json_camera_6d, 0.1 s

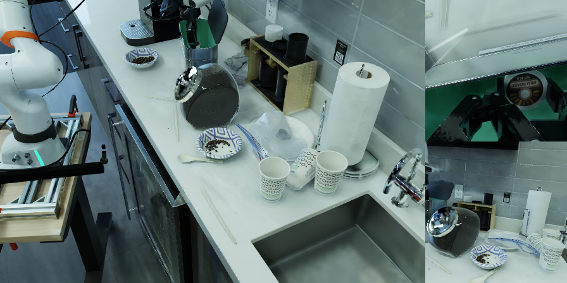R -71 -371 1580, 8 76 64, 5 -65 76, 50. Camera 921, 0 -76 -65
{"arm": {"position": [-0.071, -0.371, 1.580], "rotation": [-0.995, 0.029, 0.092, 0.051, -0.648, 0.760], "gripper": 0.050}}

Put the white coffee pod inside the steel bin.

{"arm": {"position": [-0.064, -0.354, 1.604], "rotation": [-0.999, -0.019, 0.027, 0.033, -0.652, 0.757], "gripper": 0.009}}
